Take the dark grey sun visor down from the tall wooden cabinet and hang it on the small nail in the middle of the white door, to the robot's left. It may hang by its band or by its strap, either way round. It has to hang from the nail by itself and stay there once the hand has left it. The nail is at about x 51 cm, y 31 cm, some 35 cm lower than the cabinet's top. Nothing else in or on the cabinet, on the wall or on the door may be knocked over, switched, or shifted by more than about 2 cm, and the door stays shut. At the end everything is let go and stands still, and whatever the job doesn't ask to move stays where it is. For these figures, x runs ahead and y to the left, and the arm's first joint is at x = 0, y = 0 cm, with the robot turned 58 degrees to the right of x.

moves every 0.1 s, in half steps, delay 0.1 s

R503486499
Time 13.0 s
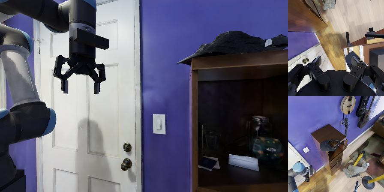C501 R453499352497600500432498427085

R506472497
R519440495
R527420493
R550394485502492497500
R567384481502486492500
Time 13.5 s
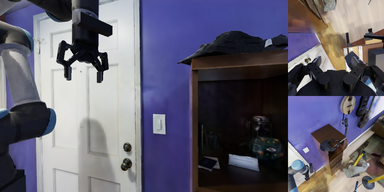C501 R457488351497600500432498427085

R592382472504476484494
R603390469504472481494
R618410464506466478487
R626420462506464478493
R636440456507462476485
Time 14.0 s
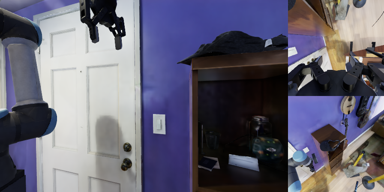C501 R479463345510599504448508415075

R641448454507460476492
R644466454507462476485
R647472453507462476492
R647486453506466478485
R650490452506466478492
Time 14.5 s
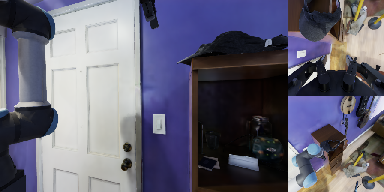C501 R511452335527595514479520404056

R648502451505474482485
R648506451504478486492
R629514456502488492490
R613516464499494497500
R576516477
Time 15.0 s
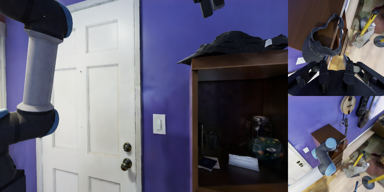C501 R543452324535591522498524403039

R555514485
R522510494
R511508497
R501506503
R501504503
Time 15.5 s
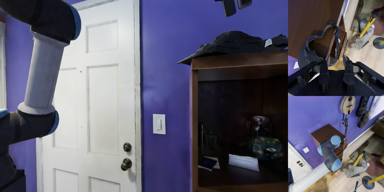C501 R552454322535591521498523403038

R499504502
R500504500
R500504500
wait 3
R503510502
R505520503
R511540509499504497500
R516554512496506495500
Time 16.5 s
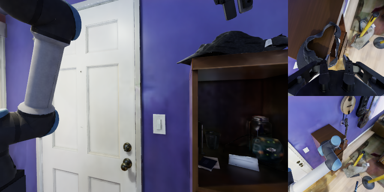C501 R553456322534591522498524403038

R520562514496506495500
R523558513
R516542512
R513530510
R508520507
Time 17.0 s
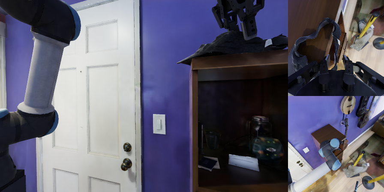C501 R557469324537591519496522403038

R507520504
R505512503500500500493
R502506501500500500493
R502502501500500500463
R502502501500502500469
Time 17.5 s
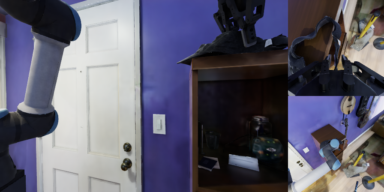C501 R558471325537591519496522403029

R502500501500502500471
R500500500500500500487
R500500500500500500492
R500500500500500500492
R500500500500500500492
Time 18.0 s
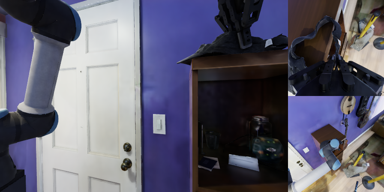C501 R558471325537591519496522403009

hold
R500488500
R497478501
R487454502
R479438504
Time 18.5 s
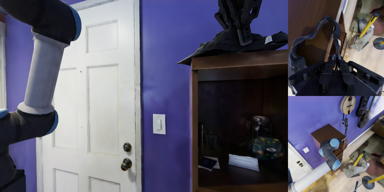C501 R557469325537591519496522403009

R463426504
R453430505
R454448504
R464464502
R481482501
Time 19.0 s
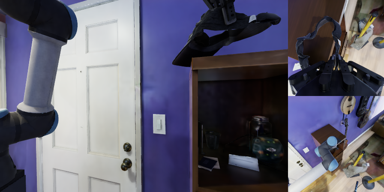C501 R550457327536591519496522403009

R491490499
R497496498
R497496498
R498496499
R498496499
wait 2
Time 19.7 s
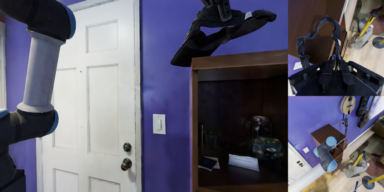C501 R548455327537591519496522403009

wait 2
R486496504
R473494507
R443490523
R422488536
R394486564
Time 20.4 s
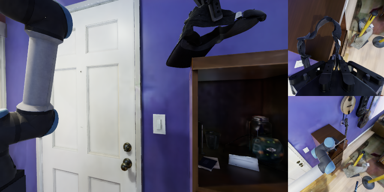C501 R541454329537591519496522403009

R383486583
R377494605500494500492
R381500614500488500492
R386510622500480500492
R387512624500478500492
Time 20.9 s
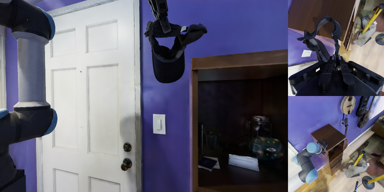C501 R516452349536591521500522402009

R391520626500474500492
R391522626500472500492
R392528627500468500492
R392530627500466500492
R392536627498462499492
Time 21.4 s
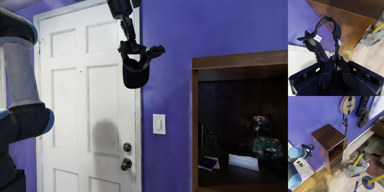C501 R488457380530591528523522405009

R392538625497458498492
R393542623490450490492
R392544620483444481492
R394548617479438472492
R396548613478436469492
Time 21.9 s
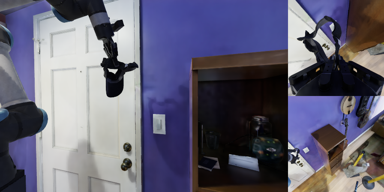C501 R467465405527591532555512417009

R402550607479434465492
R404550604480436463492
R409550595481436461492
R411550592483436461492
R415550587485436457492
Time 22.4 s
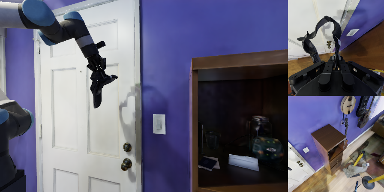C501 R445476428537587533587481455009

R416552586488438456492
R417552584492440454492
R416554581492438454492
R416558581495438453492
R417560579496438454492
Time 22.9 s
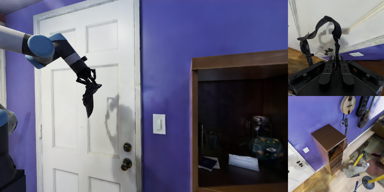C501 R426487447547575548585447501009

R416566578499440453492
R416568578502440453492
R413576579505440452492
R413580579506440453492
R410590577508440454492
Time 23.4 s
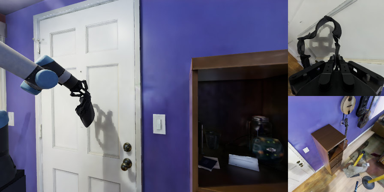C501 R406503466542554573546418534009

R408596576510440455492
R409610574511440456492
R409618574513442457492
R419632564513448461492
R428638558514454467492
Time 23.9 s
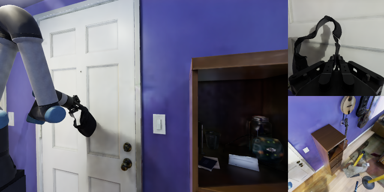C501 R388524482522536591502407536009

R452628539511466476492
R467616529508472482492
R485582514503484490492
R492562509502490497492
R496528502
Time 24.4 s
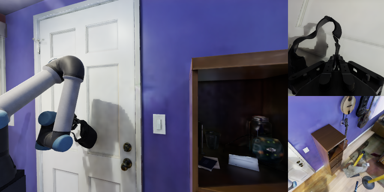C501 R380549489505526596479406527009

R499514502
hold
hold
hold
hold
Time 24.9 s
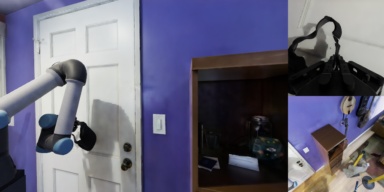C501 R379551489505526596480406526009

R493506505
R485512510
R468524523
R457532535497498501492
R456534544
R467530546499496502492
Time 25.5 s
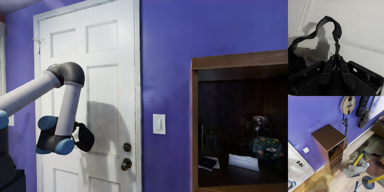C501 R374555494504527596480406527009

R485522535
R494516527
R500508512
R499504506
hold
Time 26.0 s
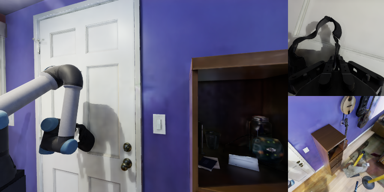C501 R372558501503526596480406526009

hold
R499502502
R498502503
R500502504
R500502504
hold
R502500504
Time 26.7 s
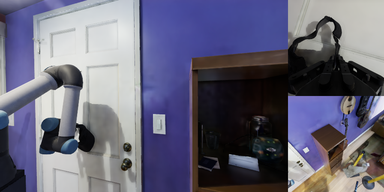C501 R372558501503527596480406527009

R501500505
R501500505
R501498505
R500500500
hold
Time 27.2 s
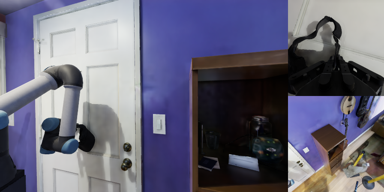C501 R372559502503527596480406527009

R499500497
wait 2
R500502500
R501504498
R499504497
R499506497
R500506500
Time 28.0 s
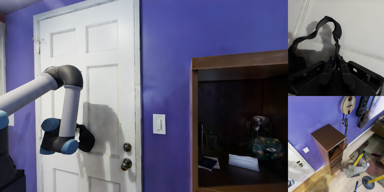C501 R372559502503527596480406526009

R500508500
R500506500
R500506500
R500506500
R500506500
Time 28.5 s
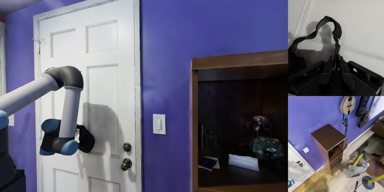C501 R372560502503527596480406527009

R500506500
R500506500
R500506500
R500500500
hold
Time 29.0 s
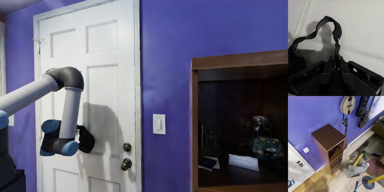C501 R372561502503526596480406526009

R500498500
hold
hold
R500498500500500500534
R500498500500500500534
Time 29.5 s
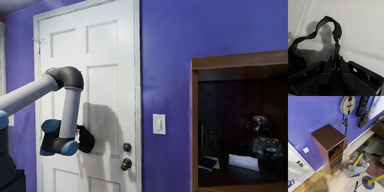C501 R372561502503527596480406527009

R500498500500500500534
R500498500500500500522
R500498493500500500510
R500498484
R499500465
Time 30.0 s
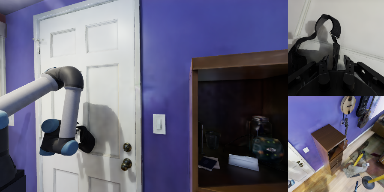C501 R372560501503527596480406527042

R499502453
R498504435
R499502426
R501504427
R500504436
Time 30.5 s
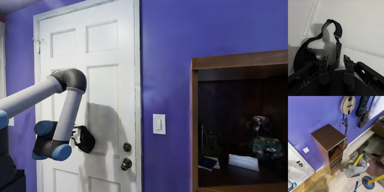C501 R371560489502526596480406526042

R500504456
R500502468
R501502487
R502504492
hold
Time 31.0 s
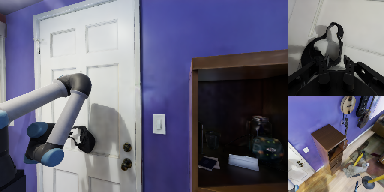C501 R371560480502526596480406526042

hold
hold
hold
hold
hold
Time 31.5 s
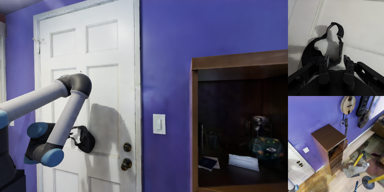C501 R371560480503527596480406527042

hold
hold
hold
hold
hold
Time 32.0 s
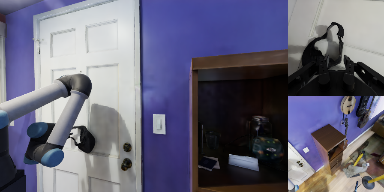C501 R371560480503527596480406527042

hold
hold
hold
hold
hold
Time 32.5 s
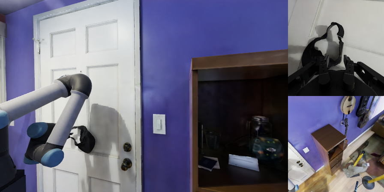C501 R371560480503527596480406527042

done
